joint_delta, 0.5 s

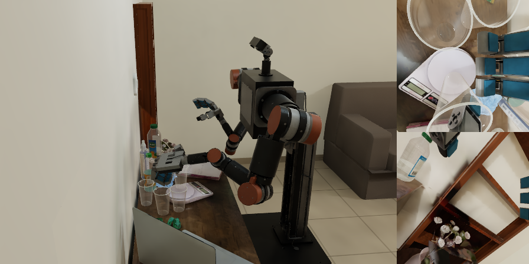R joints 87 -86 36 73 -110 -128 -29, 283 -480 223, 92 0 -40, -1 100 -3, 141, tips -102 -34 150, -164 -200 127, -135 -219 125, -105 -237 123. L joints -106 -81 -45 102 -158 41 -59, 477 157 127, -26 -26 -93, 93 17 -31, 2, tips -99 76 128, -80 84 110, -54 97 105, -27 110 95. Camera 523 1775 936, -10 -93 -34, -99 11 0

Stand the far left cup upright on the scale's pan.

R500500500500500500500501t500500500i500500500 L499524522461539461424518t500498502i496507508m496508510r497507510
